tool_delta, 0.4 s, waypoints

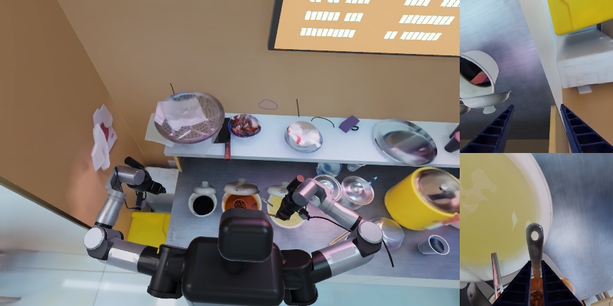R 259 1171 375, -19 98 -8, -38 -15 -91, 15. L -353 1138 494, 21 97 11, -92 15 35, 63. Camera 1336, 1 84 54, 100 -1 0

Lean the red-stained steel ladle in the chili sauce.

R457501507513526503485 L500500500500500500501
